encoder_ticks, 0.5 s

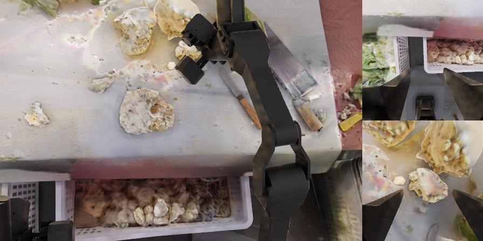R joints 7 138 121 -47 -11 -40, 566 -128 63, 41 24 -88, 73 -67 16, 85. L joints 1 48 42 -70 0 0, 152 234 114, 26 0 -97, 1 -100 0, 56. Camera 204 31 779, 23 -15 -96, -5 -99 14
2130,3621,3428,1517,1927,1595,85,2059,2589,2529,1254,2047,2051,56

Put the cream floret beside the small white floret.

2135,3667,3450,1540,1930,1600,86,2059,2589,2529,1254,2047,2051,56
